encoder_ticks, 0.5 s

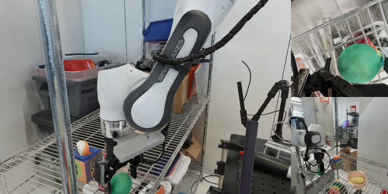R joints 12 45 4 -106 -6 150 42, 598 171 29, -2 -1 -100, 37 93 -1, 86. Camera 305 617 469, 41 -85 -31, -90 -44 0
2182,2565,2094,840,1976,3760,2528,86

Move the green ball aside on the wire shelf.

2184,2563,2092,829,1975,3779,2530,17
